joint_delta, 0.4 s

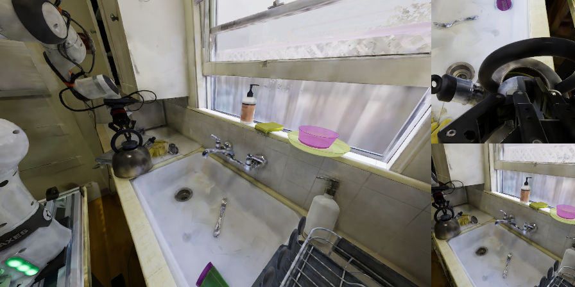R joints 53 30 9 -100 -26 83 -26, 316 344 194, 0 -77 -64, -99 -8 9, 16. Camera 238 -462 500, 58 67 -46, 76 -65 1

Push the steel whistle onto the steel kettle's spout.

R481454499409491563506484
